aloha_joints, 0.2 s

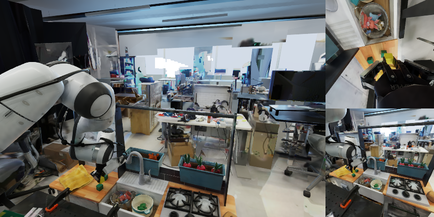R joints -24 52 29 -119 -29 167 -60, 551 148 205, 4 28 -96, -99 13 0, 29. Camera -38 -477 840, 90 36 -26, 37 -93 0
[-0.420, 0.911, 0.512, -2.079, -0.504, 2.910, -1.039, 0.33]

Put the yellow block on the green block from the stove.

[-0.423, 0.968, 0.539, -2.039, -0.475, 2.939, -1.023, 0.00]
